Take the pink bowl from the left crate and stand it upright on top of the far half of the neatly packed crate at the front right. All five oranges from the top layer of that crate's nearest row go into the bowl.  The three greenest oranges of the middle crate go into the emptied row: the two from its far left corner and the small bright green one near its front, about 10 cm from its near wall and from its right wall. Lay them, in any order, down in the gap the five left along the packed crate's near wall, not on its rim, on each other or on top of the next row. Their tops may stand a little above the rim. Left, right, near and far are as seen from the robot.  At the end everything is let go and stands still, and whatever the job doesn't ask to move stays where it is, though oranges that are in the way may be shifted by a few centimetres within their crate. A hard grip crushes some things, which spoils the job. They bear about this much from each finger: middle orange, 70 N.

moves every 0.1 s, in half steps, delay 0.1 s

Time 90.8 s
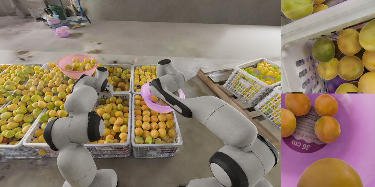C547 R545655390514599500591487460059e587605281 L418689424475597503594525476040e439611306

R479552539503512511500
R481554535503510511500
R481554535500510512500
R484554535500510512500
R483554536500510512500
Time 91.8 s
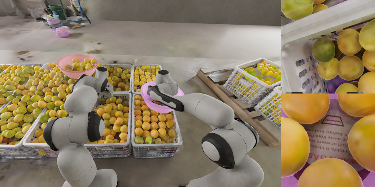C547 R539684405501600499584499446059e588610297 L418689424475597503594525476040e439611306

R497506498502500501510
R496502500502500501506
hold
R500472500
R504442498
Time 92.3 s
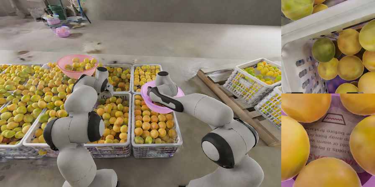C547 R539685405500600500584500446066e588610297 L418689424475597503594525476040e439611306

R515422495
R521426492
R525442494
R525442494
R527436490
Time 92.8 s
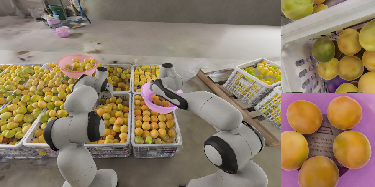C547 R544667404501600500584499446066e589608292 L418689424475597503594525476040e439611306

R531434491
R533436492 L499514509501504503514
R530440492 L498528520499506506514
R526444492 L499536525498504508509
R515464495 L499522518499502506500
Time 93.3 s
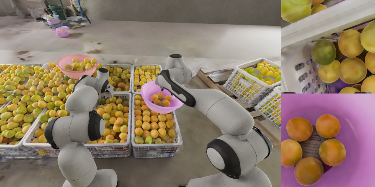C547 R552652403501600500584499445066e590607289 L418692426472596503592527473054e439612308

R510472494 L499510513500502504500
R511474497 L497510510500502504500
R514468497 L497518512
R510472494 L499516513500502504500
R506482494 L498510511
